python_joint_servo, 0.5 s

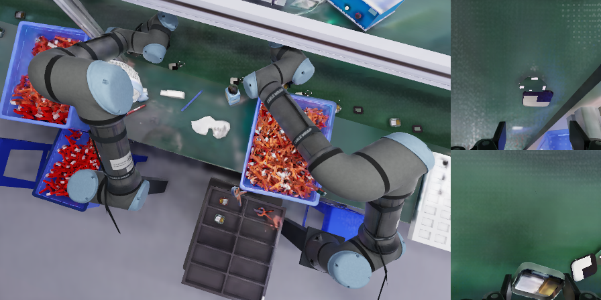R joints -47 -136 -64 -82 78 36, 649 -121 59, -1 -29 -96, 14 -95 29, 55. L joints -84 -129 -93 -51 138 86, 638 608 54, -12 73 -67, -99 -15 1, 67. Camera 149 1 1008, 15 4 -99, 29 -96 0
right.servo_j([-0.816, -2.370, -1.120, -1.440, 1.365, 0.631])
right.gripper.move(0.055)
left.servo_j([-1.465, -2.260, -1.625, -0.884, 2.409, 1.494])
left.gripper.move(0.067)

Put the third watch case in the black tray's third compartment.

right.servo_j([-0.619, -2.265, -1.272, -1.221, 0.979, 0.651])
right.gripper.move(0.014)
left.gripper.move(0.068)
